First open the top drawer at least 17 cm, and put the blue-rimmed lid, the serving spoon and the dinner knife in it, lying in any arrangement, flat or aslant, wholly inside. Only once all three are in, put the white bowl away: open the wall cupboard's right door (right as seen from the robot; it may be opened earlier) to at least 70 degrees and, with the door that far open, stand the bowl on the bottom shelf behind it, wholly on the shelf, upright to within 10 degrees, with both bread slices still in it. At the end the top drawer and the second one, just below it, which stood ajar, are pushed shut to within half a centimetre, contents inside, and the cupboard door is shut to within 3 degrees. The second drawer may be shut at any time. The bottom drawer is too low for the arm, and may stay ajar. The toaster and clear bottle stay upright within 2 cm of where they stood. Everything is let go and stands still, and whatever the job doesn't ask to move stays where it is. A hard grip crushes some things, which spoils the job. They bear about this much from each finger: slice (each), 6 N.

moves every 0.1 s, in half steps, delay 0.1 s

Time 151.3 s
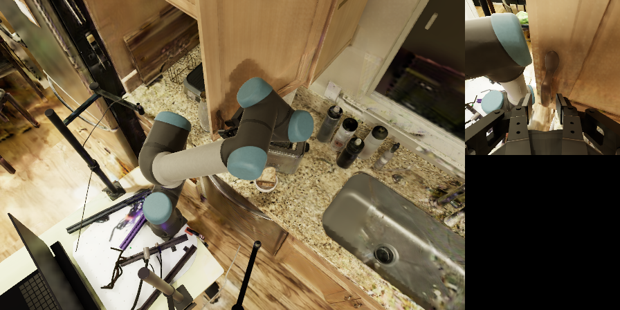C562 R494707384437567540553500585031

R507502495
R510502494
R512504492
R512504492
R512504492
R511504494
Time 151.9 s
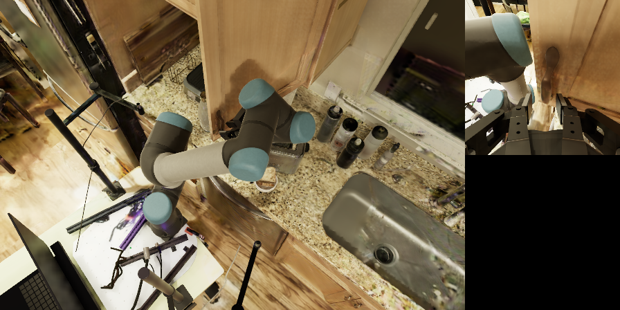C562 R496708383437566540553500585031

R511504494
R510504494
R510502494
R509502496
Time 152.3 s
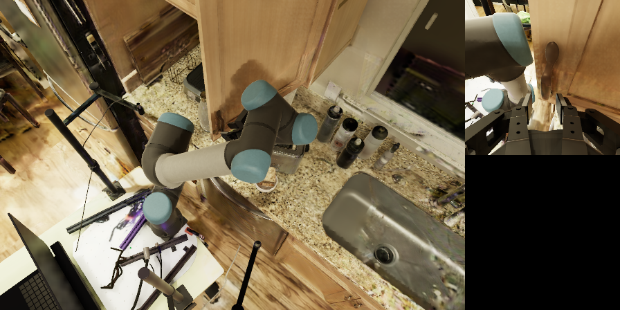C562 R497708382437566540553500585031

R509502496
R509502496
R507504495
R507504495
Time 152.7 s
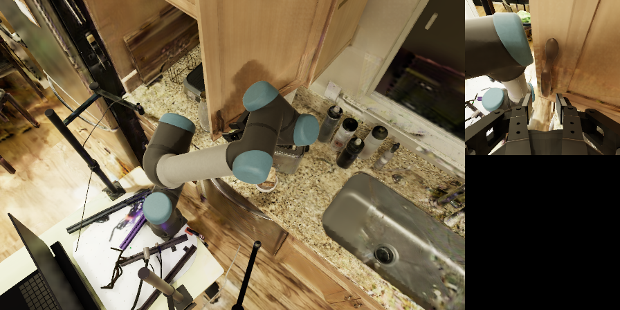C562 R498708381437567540553500585031

R507504495
R507504495
R509502496
R507502495
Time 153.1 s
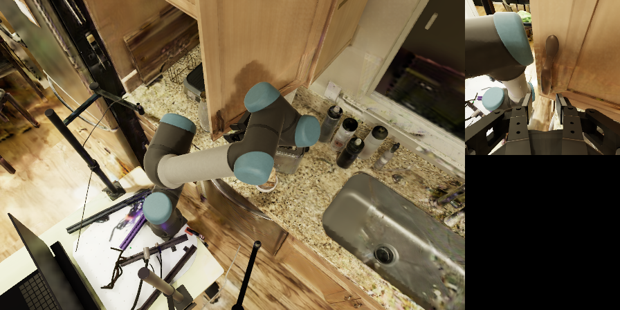C562 R498709381437566540553500585031

R507502497
R504502499
hold
hold
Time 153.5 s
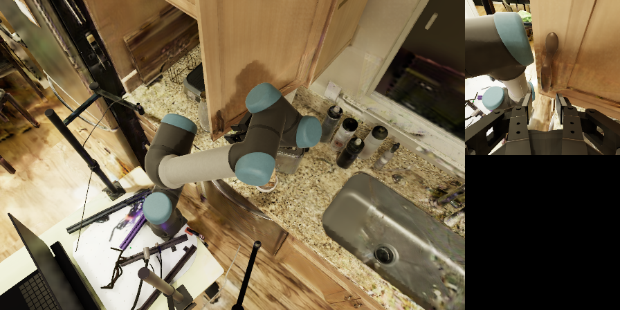C562 R499709380437567540553500585031

hold
R502504498498500500500
R508510493494502501500
R518522485485506501500
R528536473477510503500
R539552464467514503500
R550566452456520505500
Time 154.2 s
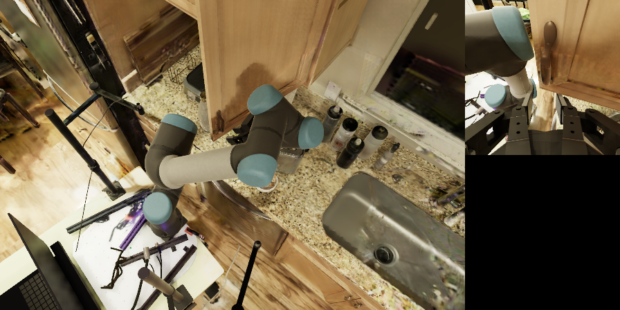C562 R501711379437568538555504584031

R560580444448526503500
R568590435440530503500
R576600427434536502500
R581610420429540499500
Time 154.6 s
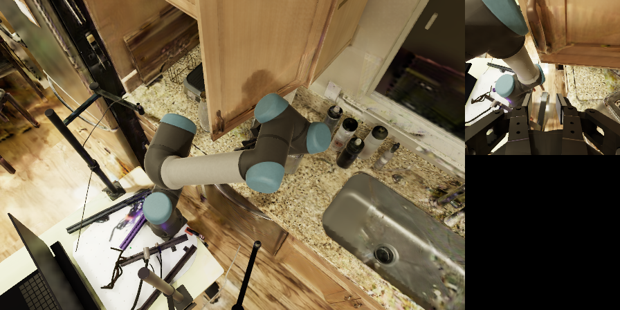C562 R509720372439574529562522575031

R584616416423546495500
R587620413420550493500
R587622411418554490500
R587622411419558486500
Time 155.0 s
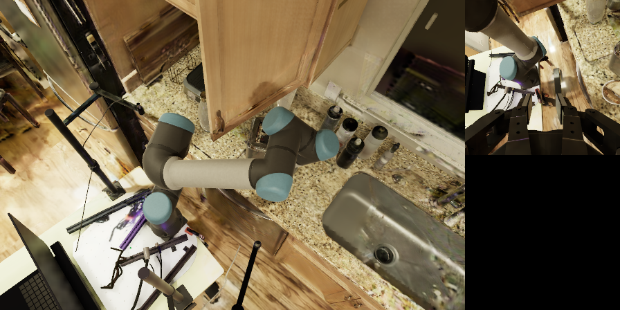C562 R519734362444581515574541553031

R585622410420560482500
R581618413423562479500
R576612416426562475500
R571606421430560474500
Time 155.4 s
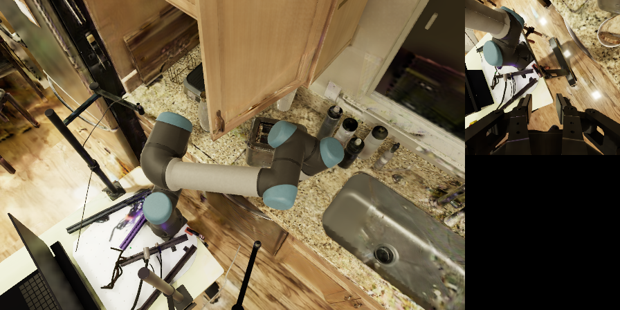C562 R530749350451587500586548517031

R563598426434558473500
R556588432439556472500
R548578441445552471500
R540566449453546473500
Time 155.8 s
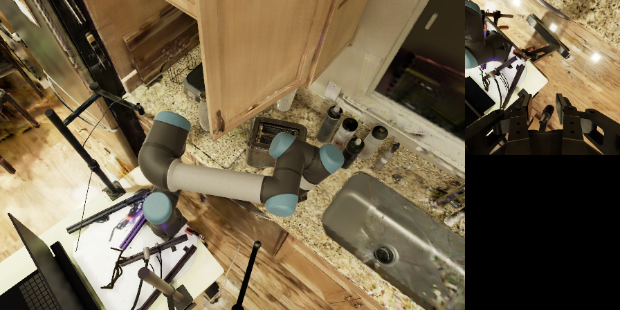C562 R538761341459590486591539483031

R532556458460538477500
R523542468467532481500
R515530477477522485500
R507518487486514491500
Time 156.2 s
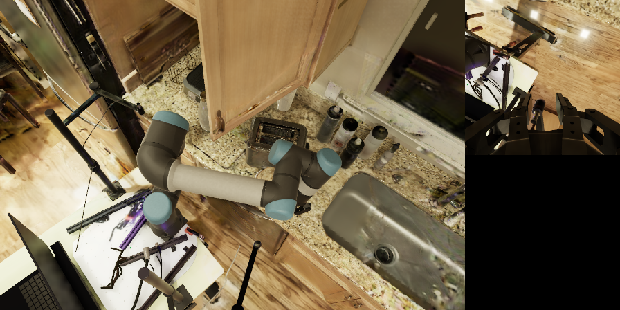C562 R543769335464590476589525462031

R503510495491508494500
R500504498497504497500
R498500502
R498498502
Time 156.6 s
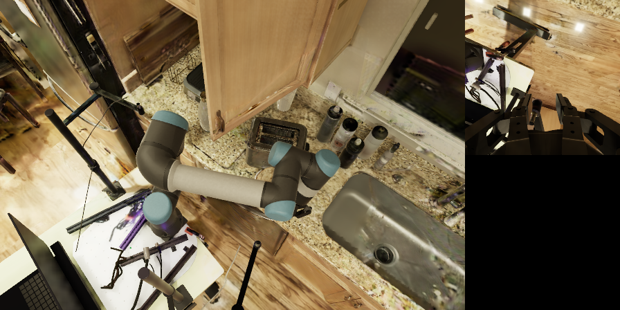C562 R544771334466590474588520456031

R497498503
R497498503
R497498503
hold
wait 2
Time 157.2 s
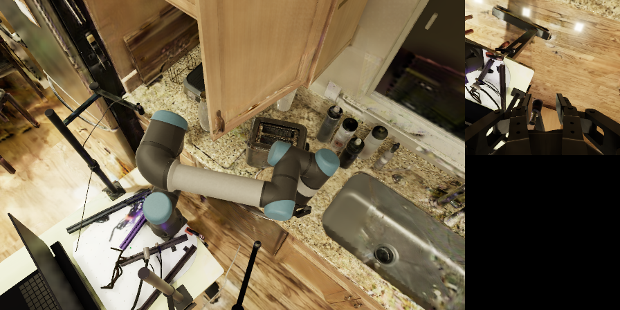C562 R544770334466590474588520456031

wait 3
R500502500
R501506504497506497500
R504514509495512495500
R506522518492520490500
R508530526489528485500
R511538535488536481500
R511544541484542478500
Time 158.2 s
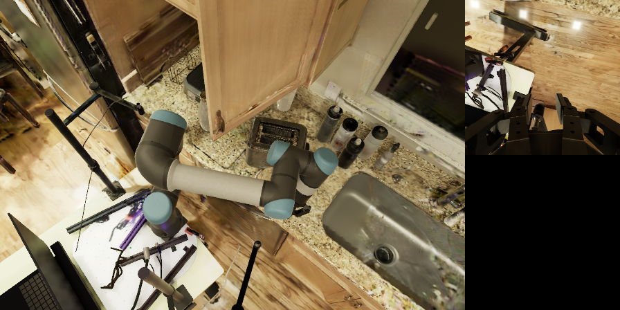C562 R544773336467591473585516449031

R512550550483550474500
R512556556482556471500
R511562560482560469500
R510566566483564467500
